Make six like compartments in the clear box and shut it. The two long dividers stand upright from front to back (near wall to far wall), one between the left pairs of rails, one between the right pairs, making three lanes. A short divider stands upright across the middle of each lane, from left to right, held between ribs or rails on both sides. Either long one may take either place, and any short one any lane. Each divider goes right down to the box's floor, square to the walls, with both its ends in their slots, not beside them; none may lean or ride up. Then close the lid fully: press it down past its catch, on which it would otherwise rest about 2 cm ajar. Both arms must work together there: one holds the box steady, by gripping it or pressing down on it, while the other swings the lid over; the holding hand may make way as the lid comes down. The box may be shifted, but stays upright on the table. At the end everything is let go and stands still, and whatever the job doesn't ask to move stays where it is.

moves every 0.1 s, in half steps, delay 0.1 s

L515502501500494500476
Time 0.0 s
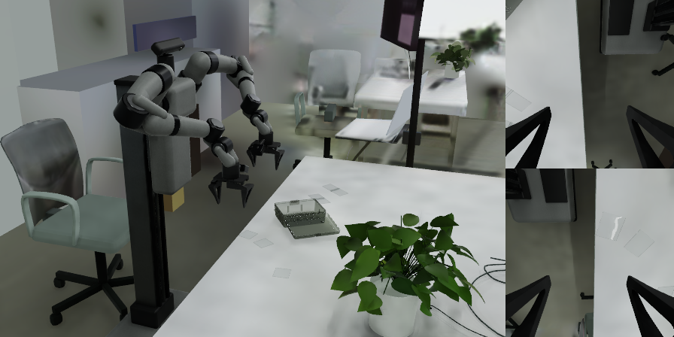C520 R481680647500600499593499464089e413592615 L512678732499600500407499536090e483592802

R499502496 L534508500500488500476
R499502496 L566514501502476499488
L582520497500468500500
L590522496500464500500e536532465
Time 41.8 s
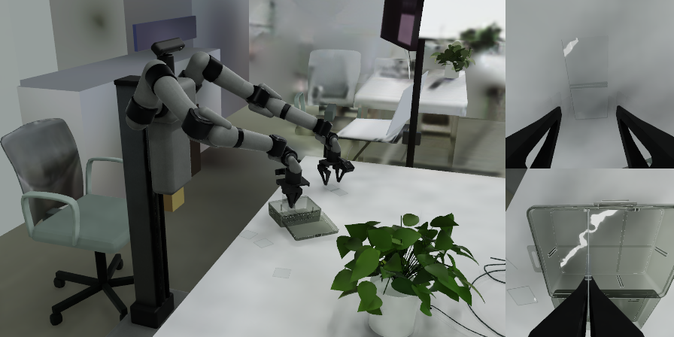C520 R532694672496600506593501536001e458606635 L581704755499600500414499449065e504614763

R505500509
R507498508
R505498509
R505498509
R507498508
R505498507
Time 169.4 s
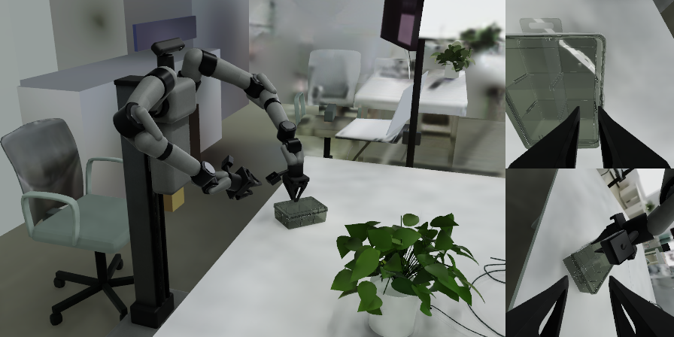C520 R502674672570542558563425479047e412598615 L538695690500600500459500591021e503604764

L495514498
L494516500
L492514501
L491514503
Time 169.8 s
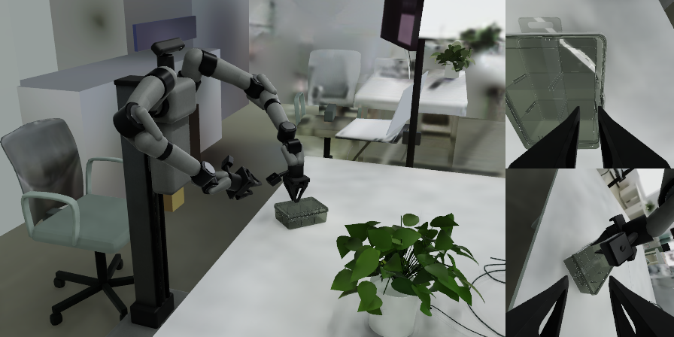C520 R502674672570542558563425479047e412598615 L538695690501600500459500591021e503603765

L491514503
L491514503
L491514503
L491514503
L491514503
L491514503
L491498503
L491482503
L489448517
L491416529
L496420563
L491442586
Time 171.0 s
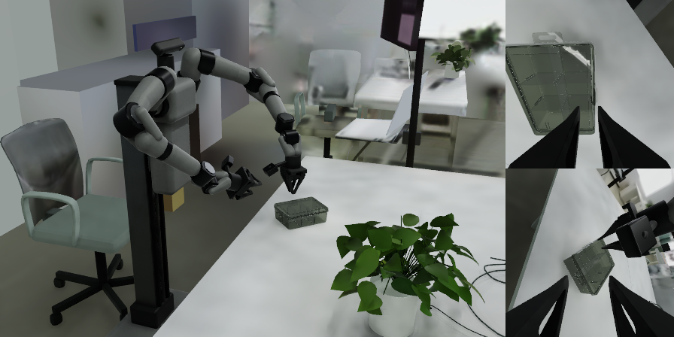C520 R502674672570542558563425479047e412598615 L535685692500600499461501592021e501598769

L486464590
L487472580
L489476547
L493482528
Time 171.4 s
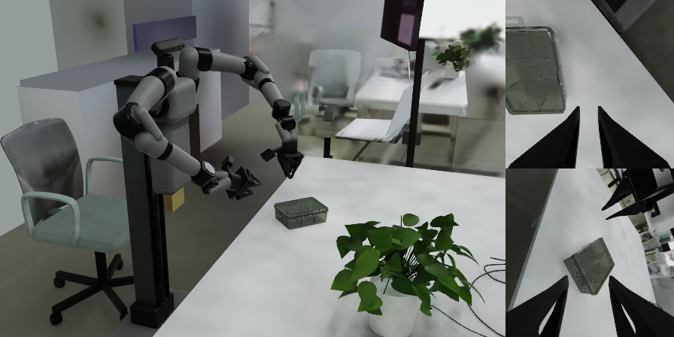C520 R502674672570542558563425479047e412598615 L533677709501600501460500591021e496589781

L495494515
L491498503
L494498500
L494498500
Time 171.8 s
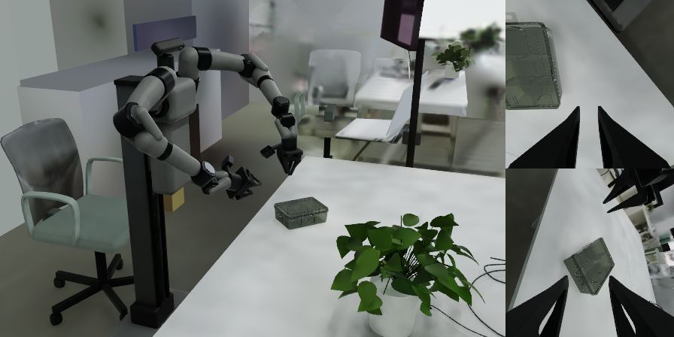C520 R502674672570542558563425479047e412598615 L533676710501600501460500592021e495587783

L494498500
L496500501
hold
hold
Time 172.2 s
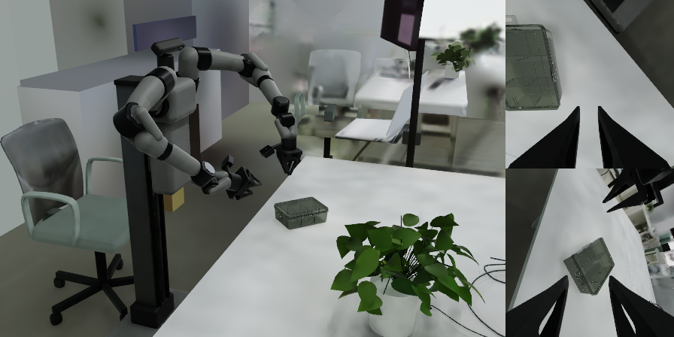C520 R502674672570542558563425479047e412598615 L532676710500600500460500592021e495587783

hold
hold
hold
hold
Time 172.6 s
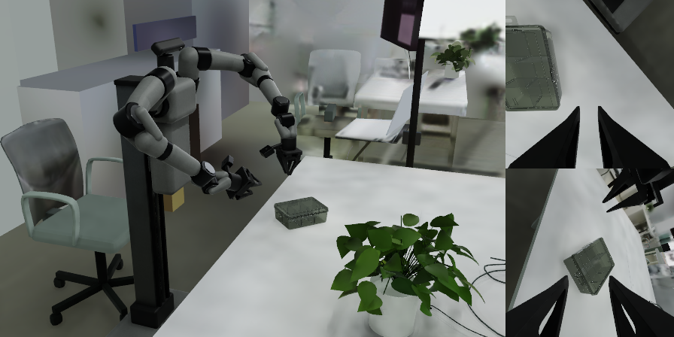C520 R502674672570542558563425479047e412598615 L532676710500600500460500592021e495587783

hold
hold
hold
hold
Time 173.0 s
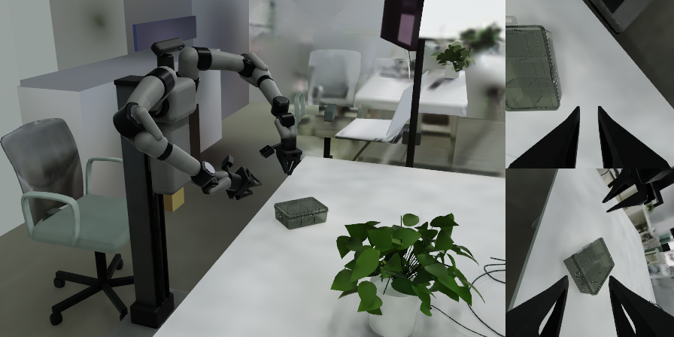C520 R502674672570542558563425479047e412598615 L532676710500600500460500592021e495587783

hold
hold
hold
hold
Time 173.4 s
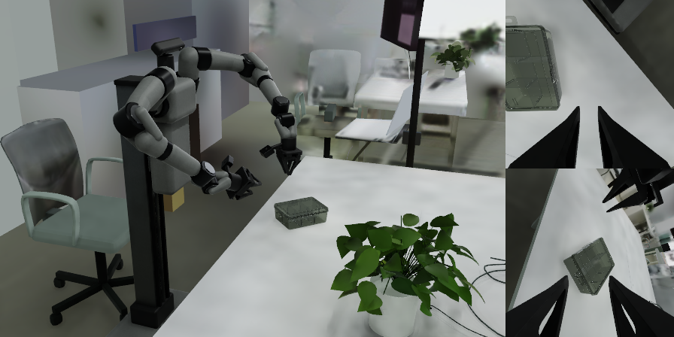C520 R502674672570542558563425479047e412598615 L532676710500600500460500592021e495587783

done
